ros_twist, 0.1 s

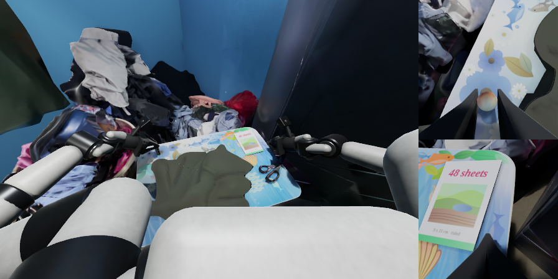R 502 -216 41, 62 42 -66, 45 -88 -14, 0. L 475 284 63, 44 -58 -68, -80 -60 0, 20. Base. Camera 63 59 539, 68 -1 -73, 0 -100 1

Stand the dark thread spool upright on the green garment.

right_twist: {linear: {x: 0.005, y: 0.006, z: -0.004}, angular: {x: 0.00, y: 0.00, z: 0.00}}
right_gripper: {position: 0.000}
left_twist: {linear: {x: -0.010, y: 0.000, z: -0.014}, angular: {x: 0.00, y: 0.00, z: 0.00}}
left_gripper: {position: 0.043}
cmd_vel: {linear: {x: 0.000, y: 0.000}, angular: {z: 0.00}}
